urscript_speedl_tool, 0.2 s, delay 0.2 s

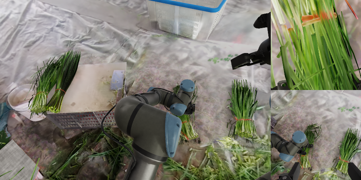R 329 442 406, -4 88 48, 99 -1 10, 88. L 197 1025 548, -1 100 -1, -99 0 14, 87. Camera 1046, -9 80 60, 99 11 0

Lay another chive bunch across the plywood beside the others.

speedl(in_tool([0.000, 0.000, 0.000, 0.00, 0.00, 0.00]), a=5) # right
rq_move(0) # right
speedl(in_tool([0.002, 0.002, -0.002, 0.00, 0.00, 0.00]), a=5) # left
rq_move(164) # left
